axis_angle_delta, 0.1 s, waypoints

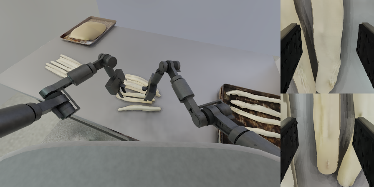R 571 -28 69, 4 26 -97, 98 -18 0, 40. L 599 146 70, -7 -24 -97, -95 31 0, 39. Base. Camera 63 -2 808, 59 2 -81, 1 -100 -1

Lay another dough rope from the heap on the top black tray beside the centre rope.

right position: 0.0 0.5 -1.5; rotation: 0.45 -0.85 0.27 0.2; gripper: 4.0
left position: 0.0 -0.5 -1.5; rotation: 0.07 -0.17 -0.98 0.8; gripper: 3.9
base: 0.0 0.0 0.0
